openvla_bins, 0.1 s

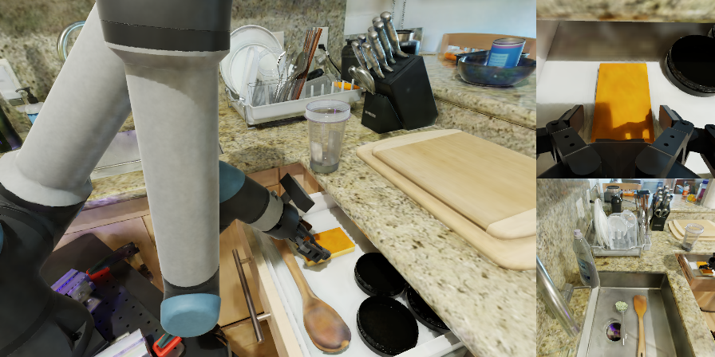R 108 140 596, 68 47 56, 31 50 -81, 82. Camera 509, -6 -84 -54

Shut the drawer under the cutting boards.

125 125 125 128 128 128 246
